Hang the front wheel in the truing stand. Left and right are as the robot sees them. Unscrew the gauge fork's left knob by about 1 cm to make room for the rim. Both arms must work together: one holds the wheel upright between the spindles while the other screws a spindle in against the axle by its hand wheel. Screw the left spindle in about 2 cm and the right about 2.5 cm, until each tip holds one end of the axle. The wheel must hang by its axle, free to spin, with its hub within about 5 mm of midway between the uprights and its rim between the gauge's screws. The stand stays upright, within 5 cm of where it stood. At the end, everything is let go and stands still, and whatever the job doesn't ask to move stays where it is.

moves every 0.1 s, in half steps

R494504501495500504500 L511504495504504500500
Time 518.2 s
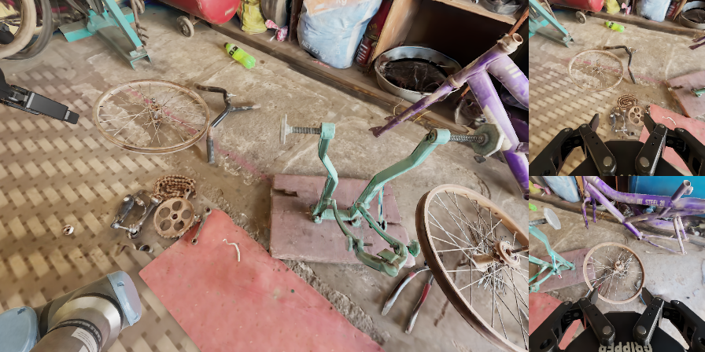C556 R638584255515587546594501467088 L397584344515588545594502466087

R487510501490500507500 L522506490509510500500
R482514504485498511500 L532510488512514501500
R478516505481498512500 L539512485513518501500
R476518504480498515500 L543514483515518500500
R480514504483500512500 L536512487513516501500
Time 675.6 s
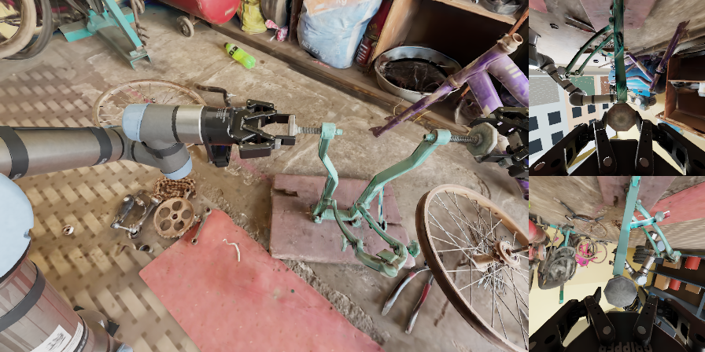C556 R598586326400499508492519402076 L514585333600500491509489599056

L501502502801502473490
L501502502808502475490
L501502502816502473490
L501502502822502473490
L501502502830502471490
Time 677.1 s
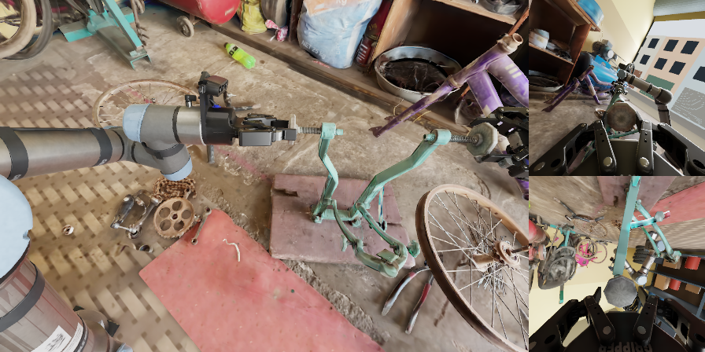C556 R598585326400499508492519402076 L515585334600501492493462408056

L501500502723502481490
R500500500549500496500 L501500502635500489514
R500500500594500491500 L501500502546500495513
R500500500588500492460 L501500502460500502513
R500500500567500495460 L501500502388500509513
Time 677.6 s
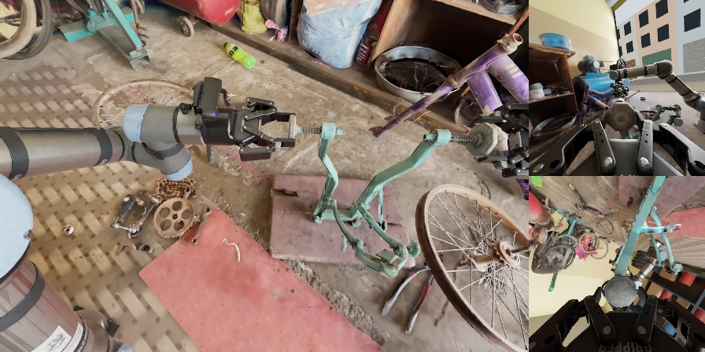C556 R598585326400500508493540409076 L515585334600501492492513401060

R500502500492500501460 L501502502344500513509
R500502500423500508490 L501502502321500515500
R499502503370500511460 L500502500308500516500
R499502503335500513460 L500500500302500517500
R499502503319500516460 L500500500296500517500
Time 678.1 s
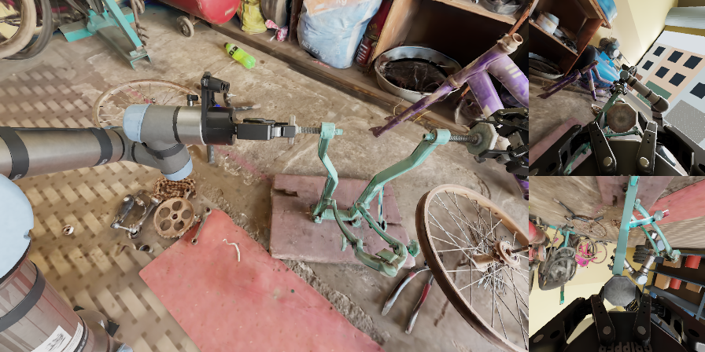C556 R598585326400499508492509401062 L515585334600501492495431428069

R498502501310500515490 L500500500288500519500
R498502501352500512515 L500500500281500519500
R498502501395500509515 L500500500274500518500
R498502501481500502515 L500500500266498519500
R498502501559500496515 L500500500260498520500
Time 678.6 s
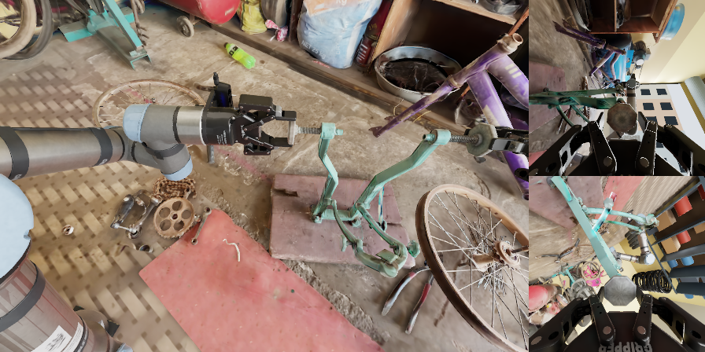C556 R598585326400499508493448415066 L515586334600501491501400499069

R500502500622500490510 L500500500254498520500
R500502500660500487500 L501500502245498522500
R501504502677500486500 L501500502237498523500
R501504502687502484500 L501500502230498522500
R501504502643502488460 L500500500222498523500
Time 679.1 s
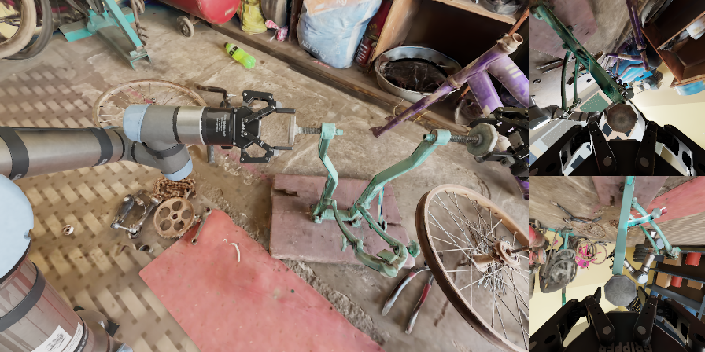C556 R597585326400499508492522403076 L515586334600500492507443582069

R501504502601500491460 L500498500216498524500
R501504502514500498460 L500498500209498524500
R500504500437500506490 L500498500202498523500
R500502500378500510460 L500498500194498525500
R500502500340500513460 L501498502188498525500
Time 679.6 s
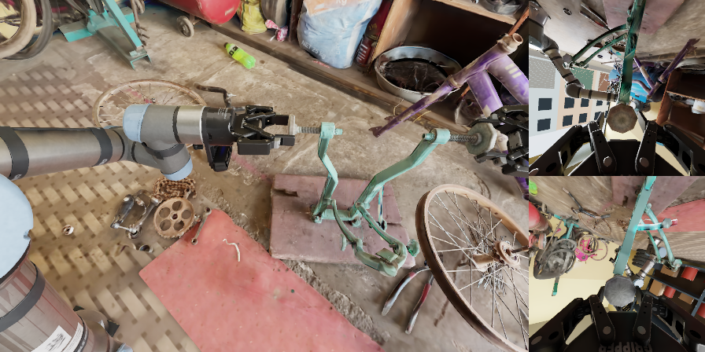C556 R598585326400500508492525403065 L515586333600500492508528596069

R500502500321500515460 L501498502180498526500
R498502501311500517490 L501498502173498527500
R498502501355500513514 L501500502165498527500
R498502501397500510511 L501500502158498527500
R498502501484500503511 L501500502150498529500
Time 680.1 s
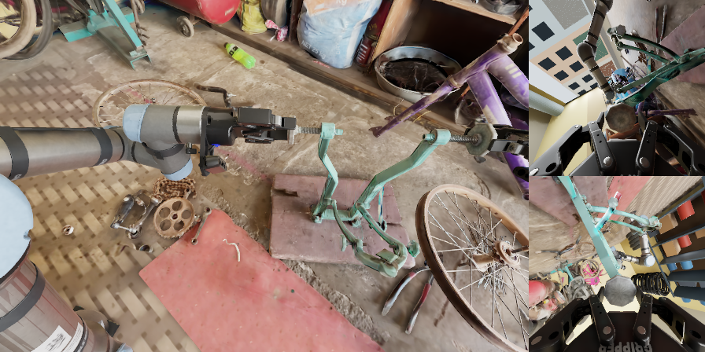C556 R598585326400499508493451413068 L515585333600500492503592538069

R500502500561500495511 L501500502144498529500
R501502502622500490507 L501500502138498530500
R501504502659500485500 L501500502129498531500
R501504502630500489500 L501500502169498527500
R501504502593500492500 L501502502211498524500
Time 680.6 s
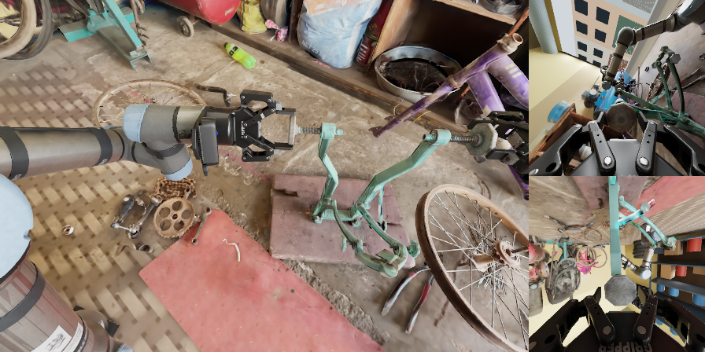C556 R597585326400499508492502400076 L515585333600501492496588453069

R500504500553500496500 L501502502252498521500
R500502500527500497500 L501502502291500517500
R501504502513500499500 L501502502334500514500
R501504502 L500502500374500511500
L500502500414500507500
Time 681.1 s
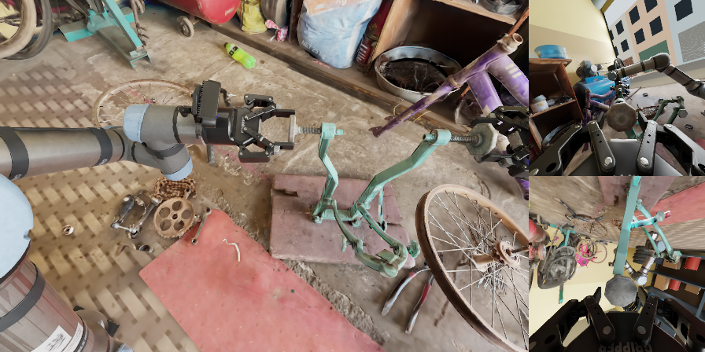C556 R597585326400500508492520402076 L515585334600501492492523403069

L500502500451500504500
L500500500523500499470
L500500500585502494470
L500500500637502488470
L500500500668502485490
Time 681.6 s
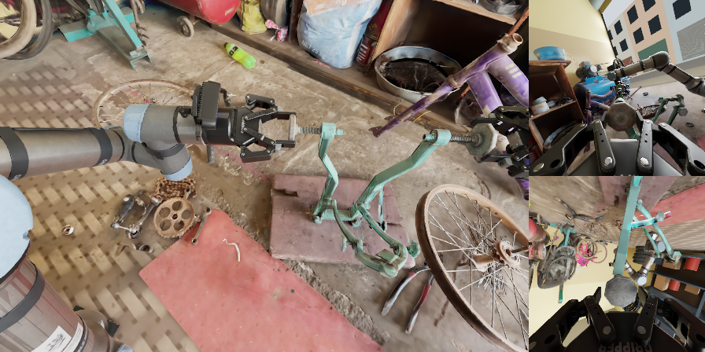C556 R597585326400499508492520402076 L515585334600501492492539408058

L501500502685502484481
L501500502693502483481
L501500502700502483481
L501500502706502482490
L501500502713502483490
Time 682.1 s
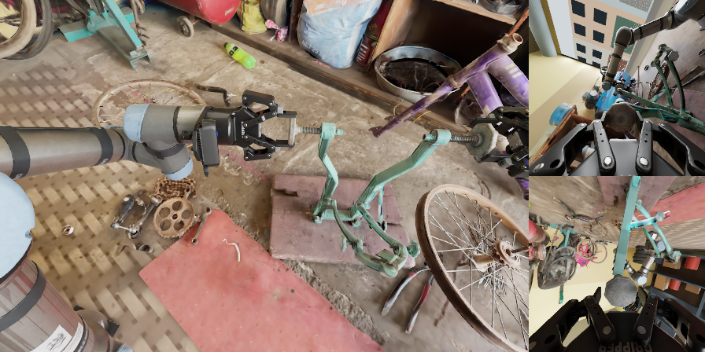C556 R597585326400499508492519402076 L515585334600501492497596473058

L501500502719502483490
L501500502726502482490
L501500502734502481490
L501500502742502479490
L501500502750502478490
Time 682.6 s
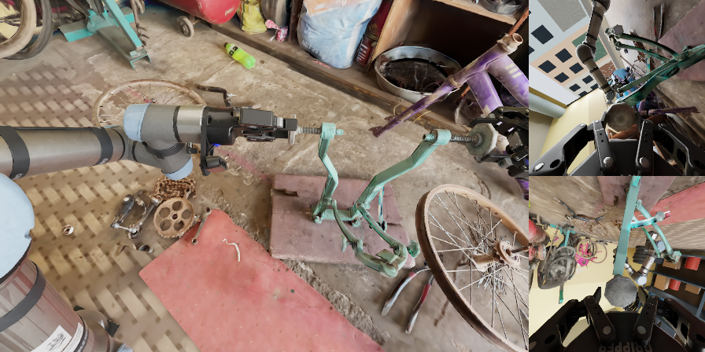C556 R597585326400499508492519402076 L515585334600500492504582557058

L501502502757502479490
L501502502765502478490
L501502502772502477490
L503502501780502476490
L503502501786502475490
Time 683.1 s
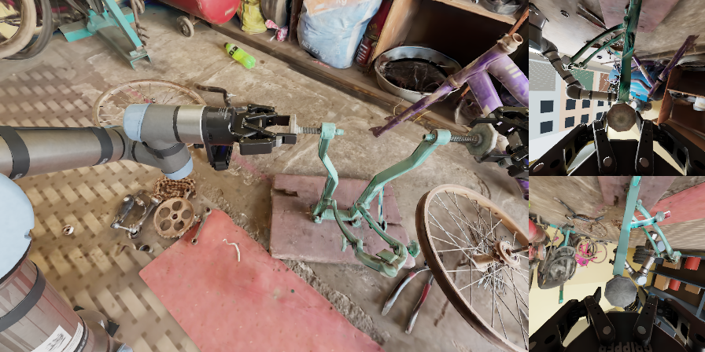C556 R597585326400499508492519402076 L515585333600500492508507599058

L503502501792502475490
L503502501801502475490
L501502502808502475490
L501502502816502473490
L501502502822502473490
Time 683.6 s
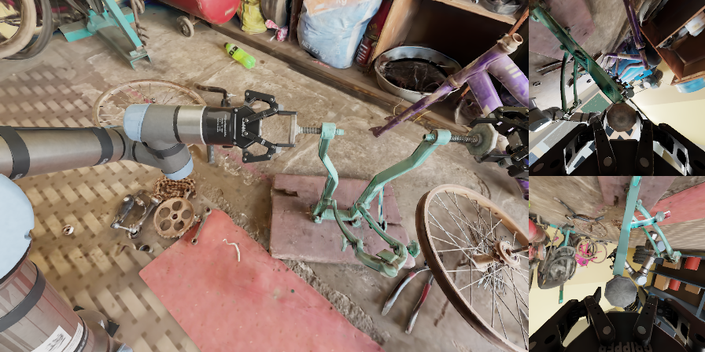C556 R597585326400499508492519402076 L515586333600500491506427568058

L501502502830502471490
L501502502837502473490
L501502502845502471490
L501500502854502470490
L501500502860502469490
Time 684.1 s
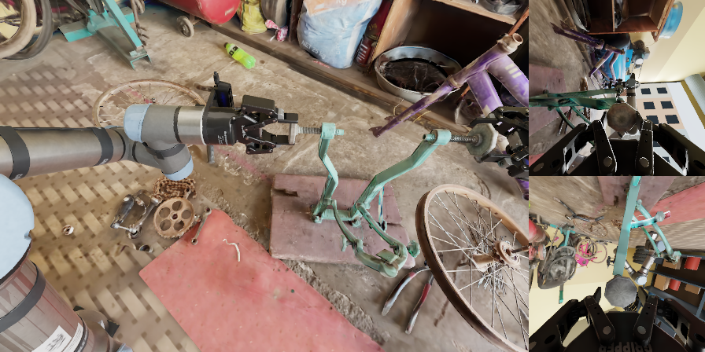C556 R597585326400499508492519402076 L515586334600501491500401488058

L501500502869502470490
L501500502875502469490
L501500502883502468490
L501500502843502470490
L501500502803502474490
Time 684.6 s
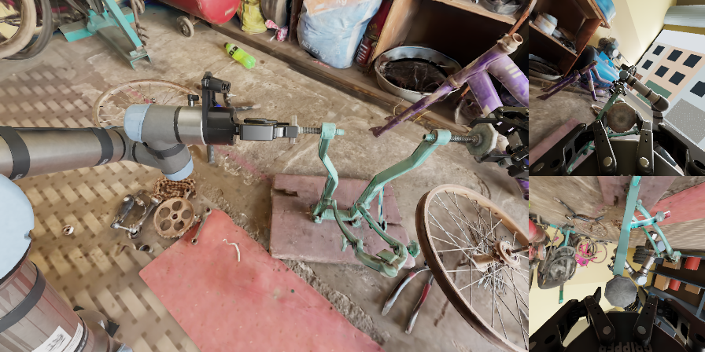C556 R597585326400499508492519402076 L515585334600501491494439421058

L501500502763502477490
L501502502723502481490
R500500500547500497500 L501502502635500489514
R500500500593500492500 L501502502546500495511
R500500500586500493460 L501502502460500502511
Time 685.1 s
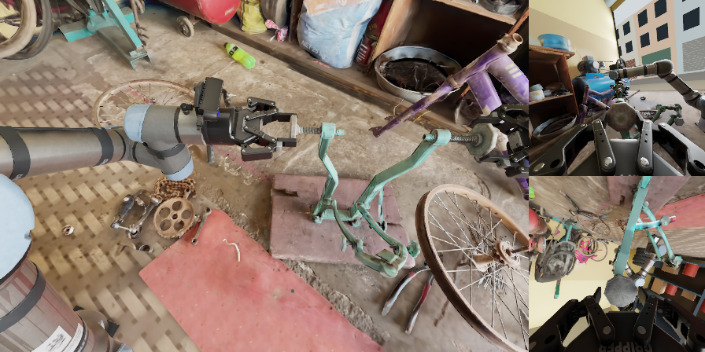C556 R597585326400499508492534406076 L515585334600501492492514401060

R500502500566500495460 L501500502388500509511
R500502500492500501460 L501500502343500514508
R500502500424500507490 L501500502319500516500
R499504503370500511460 L500500500308500516500
R499504503335500513460 L500500500304500516500
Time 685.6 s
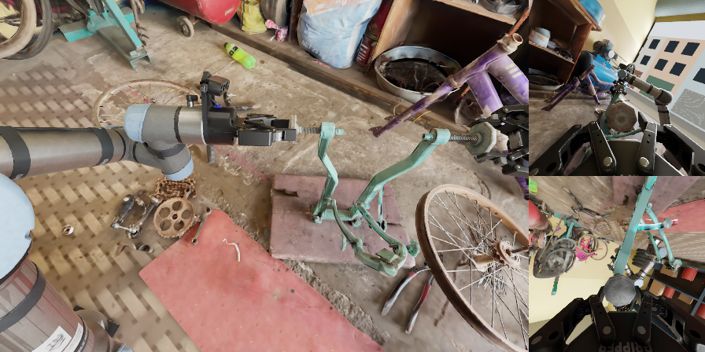C556 R598585326400499508492525404065 L515586334600501492494445417069

R499504503319500516460 L499500498296500517500
R499504503310500515490 L499500498290500518500
R498504501352500512514 L500500500281500519500
R498502501397500508511 L500500500275500520500
R498502501481500502511 L500500500266498519500
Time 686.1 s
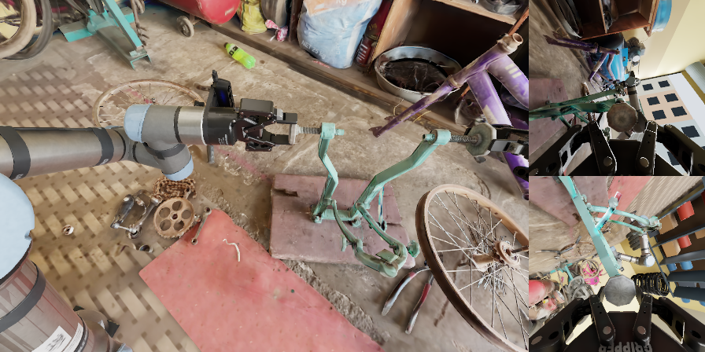C556 R598585326400499508493451413067 L515586334600501491500400490069

R498502501559500496511 L500500500260498520500
R498502501622500490507 L500500500254498520500
R498502501660500487500 L500500500245498522500
R498504501679500485500 L500500500239498522500
R498504501687500484500 L500500500230498522500
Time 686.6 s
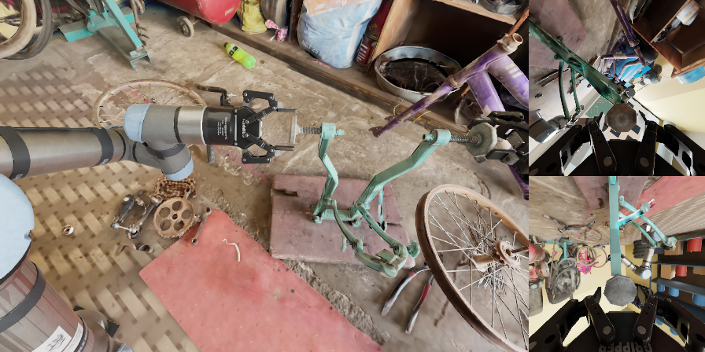C556 R597585326400499508492505400076 L515586333600500491506430571069

R498504501643500488460 L500500500224498522500
R498504501601500491460 L500500500216498524500
R498504501513500499460 L501498502209498524500
R500502500437500506490 L501498502201498524500
R498500501376500511460 L501498502194498525500
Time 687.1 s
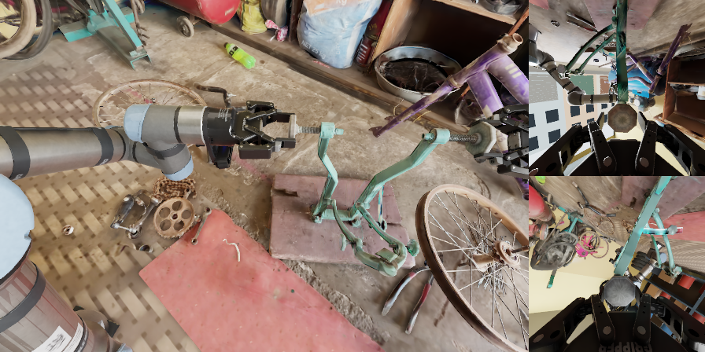C556 R597585326400500508493538408061 L515586333600500492508511599069

R498500501340500513460 L501498502188498525500
R498500501321500515460 L501498502180498526500
R498502501313500516490 L501498502173498527500
R498500501355500513515 L501500502165498527500
R500500500397500510515 L501500502158498527500
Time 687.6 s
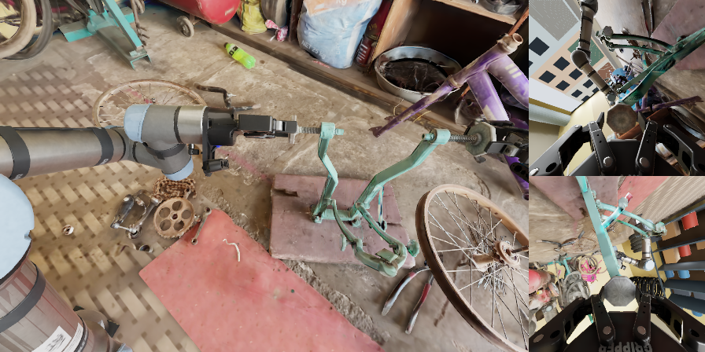C556 R597585326400499508492466406061 L515585333600500492504579561069

R500500500483500501515 L501500502150498529500
R500500500561500495515 L501500502144498529500
R500502500622500490511 L501500502136498530500
R500502500660500487500 L501500502129498531500
R500502500630500489500 L501502502169498527500
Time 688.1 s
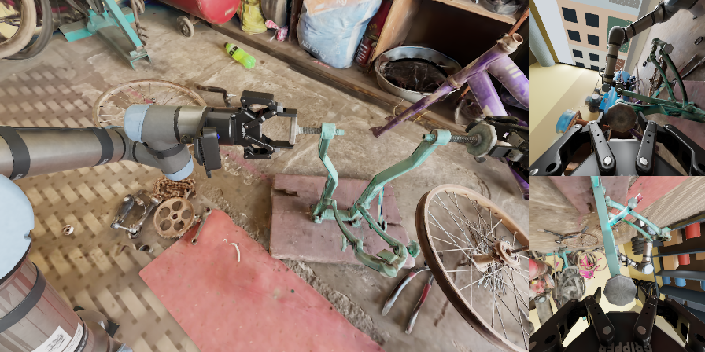C556 R597585326400499508492478403076 L515585333600501492498597478069

R500504500594500491500 L501502502211498524500
R500504500557500495500 L501502502252500521500
R500504500530500498500 L501502502293500516500
R500502500514500498500 L501502502334500514500
R500500500506500499500 L500502500374500511500
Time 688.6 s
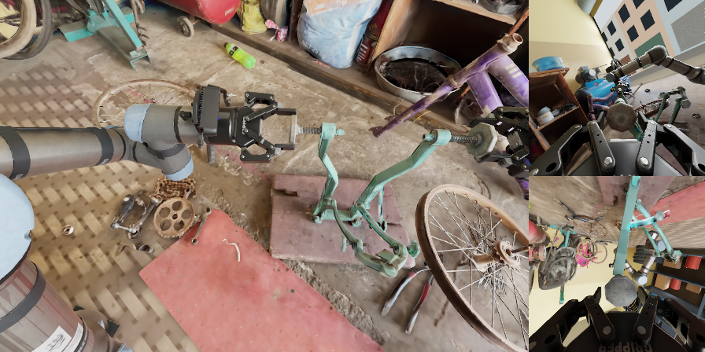C556 R597585326400499508492518402076 L515585334600501492492536407069

R500502500 L500502500414500507500
R499500498 L500502500500500500470
L500500500572500495470
L500500500630502489470
L500500500665502487490
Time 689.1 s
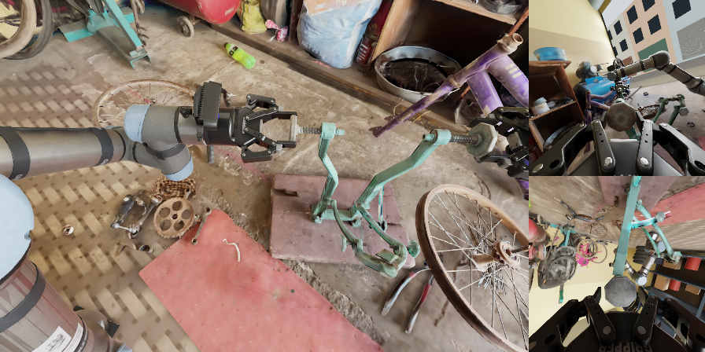C556 R597586326400499508492520402076 L515585334600501492492540408060

L501500502683502485480
L501500502692502484479
L501500502700502483479
L500500500709502483490
L500500500715502482490
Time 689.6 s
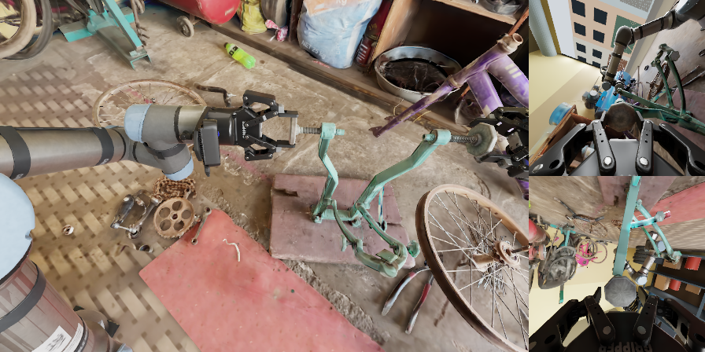C556 R597586326400499508492519402076 L515585334600501492497596473060

L500500500721502482490
L501500502728502481490
L501500502734502481490
L503500501742502479490
L503500501748502479490
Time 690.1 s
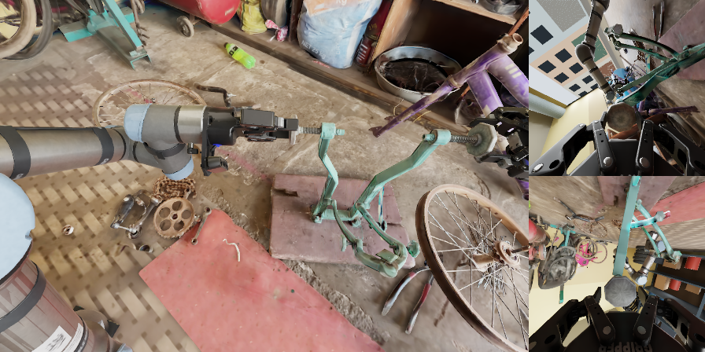C556 R597586326400499508492519402076 L515585333600500492504582558060

L503502501757502479490
L503502501764502479490
L503502501770502478490
L503502501776502478490
L503502501784502476490
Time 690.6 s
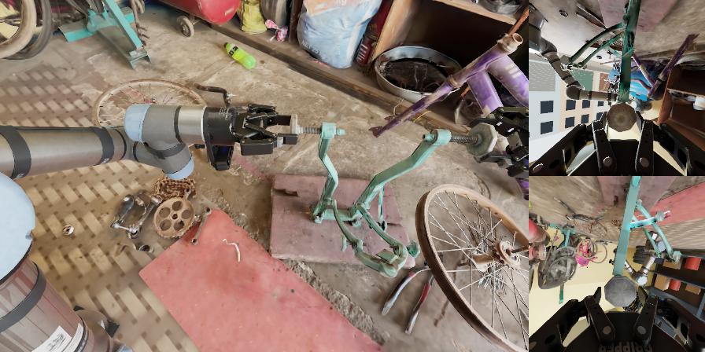C556 R597585326400499508492519402076 L515585333600500492508506599060

L503502501791502476490
L503502501799502476490
L501502502806502475490
L501502502814502474490
L501502502822502473490
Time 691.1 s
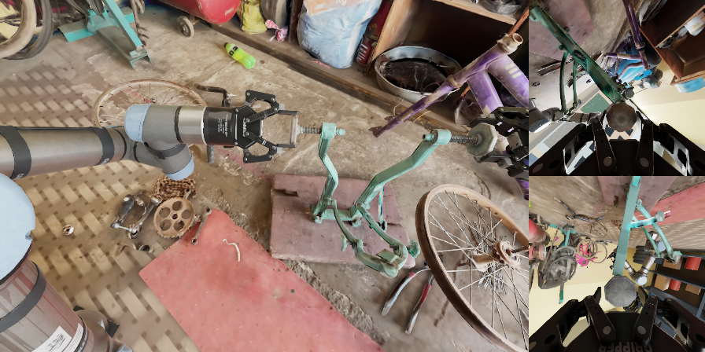C556 R597585326400499508492519402076 L515585333600500491506427568060

L501502502829502474490
L501502502837502473490
L501502502845502471490
L501502502852502471490
L501502502860502469490
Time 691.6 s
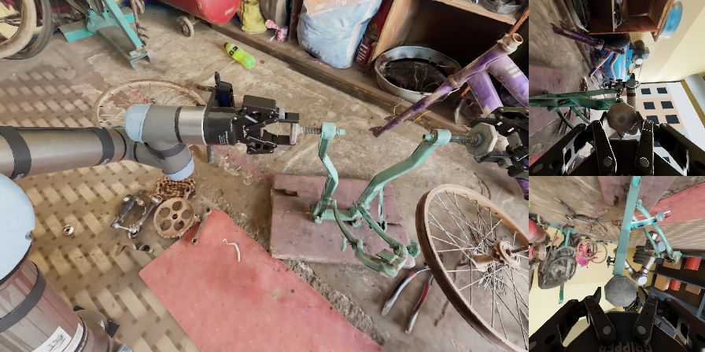C556 R597585326400499508492519402076 L516586334600501491499401487060

L501502502869502470490
L501502502875502469490
L501502502883502468490
L501502502844502472490
L501502502801502475490
